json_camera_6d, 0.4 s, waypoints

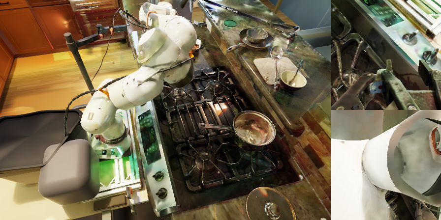R -59 -214 1100, -16 93 32, -88 -29 37, 44. Camera 1105, 0 -60 -80
{"arm": {"position": [-0.059, -0.214, 1.100], "rotation": [-0.441, 0.224, -0.869, -0.882, -0.286, 0.374], "gripper": 0.044}}

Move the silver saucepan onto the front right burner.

{"arm": {"position": [-0.054, -0.230, 1.100], "rotation": [-0.344, 0.198, -0.918, -0.908, -0.317, 0.272], "gripper": 0.044}}
